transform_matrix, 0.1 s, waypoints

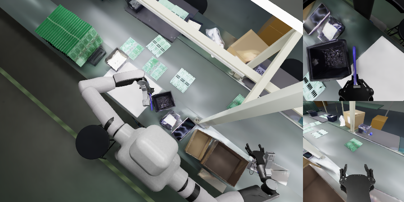R 453 -497 150, 67 47 -57, 58 -81 1, 70. L 319 264 24, 3 -27 -96, -70 68 -21, 10. Camera 66 52 1377, 16 12 -98, 63 -77 1
right matrix: 0.457 0.580 0.674 0.453 0.340 -0.814 0.470 -0.497 0.822 0.015 -0.569 0.150; gripper: 0.070
left matrix: -0.715 -0.699 0.029 0.319 -0.679 0.684 -0.266 0.264 0.166 -0.210 -0.963 0.024; gripper: 0.010

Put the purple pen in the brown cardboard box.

right matrix: 0.275 0.706 0.653 0.430 0.458 -0.693 0.557 -0.449 0.845 0.146 -0.514 0.161
left matrix: -0.713 -0.700 0.030 0.291 -0.681 0.682 -0.266 0.276 0.166 -0.210 -0.963 0.070; gripper: 0.000
